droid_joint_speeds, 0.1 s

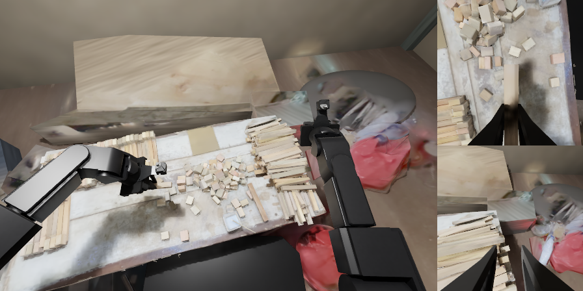R joints -5 8 1 -86 1 -1 34, 604 -273 238, 84 -11 -54, -2 -99 16, 28. L joints 11 -40 -31 87 20 -61 -46, 413 229 176, 3 -35 -94, -100 -9 0, 15. Torso joints 140. Base. Camera 217 28 756, 51 0 -86, 1 -100 1

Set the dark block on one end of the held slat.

[0.00, 0.00, 0.00, 0.00, 0.00, 0.00, 0.00, 0.71, 0.00, 0.00, 0.00, 0.00, 0.00, 0.00, 0.00, 1.00, 0.000, 0.004, 0.008, 0.10]
